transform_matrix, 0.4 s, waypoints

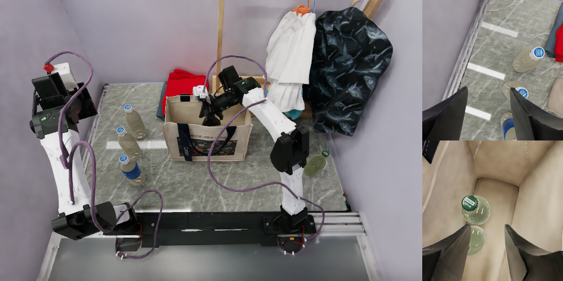R 356 30 215, -15 83 -53, 98 20 4, 47. L 303 419 352, 77 28 -58, 34 -94 0, 56. Camera -176 10 961, 51 -1 -86, -1 -100 1
right matrix: -0.140 0.979 -0.151 0.356 0.514 0.202 0.834 0.030 0.846 0.039 -0.531 0.215; gripper: 0.047
left matrix: 0.541 0.341 0.769 0.303 0.197 -0.940 0.278 0.419 0.818 0.001 -0.576 0.352; gripper: 0.056

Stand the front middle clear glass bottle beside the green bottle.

right matrix: -0.124 0.964 -0.234 0.338 0.496 0.264 0.827 0.031 0.859 -0.014 -0.511 0.197
left matrix: 0.542 0.333 0.772 0.303 0.194 -0.943 0.271 0.418 0.818 0.003 -0.576 0.352
